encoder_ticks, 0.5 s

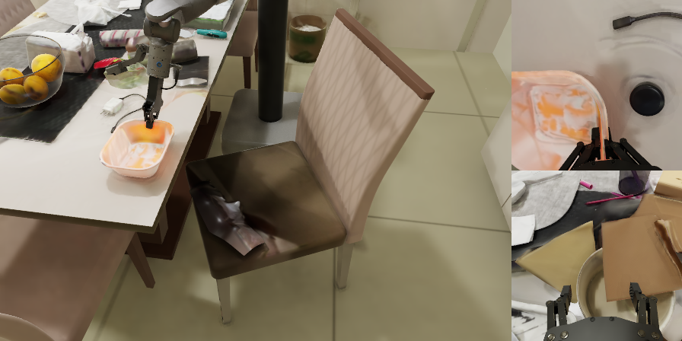R joints -9 20 -2 -125 30 62 -11, 461 -217 143, 79 13 -60, 15 -99 -1, 72. L joints -3 69 -7 -34 2 28 -48, 227 861 49, 18 40 -90, 0 -91 -41, 4. Camera -183 1629 710, 11 -69 -72, -99 -15 -1
1950,2271,2030,627,2386,2748,1923,72,2018,2838,1968,1659,2072,2370,1507,4

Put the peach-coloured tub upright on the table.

1950,2271,2030,627,2386,2748,1923,72,1992,2832,1983,1673,2082,2363,1510,0
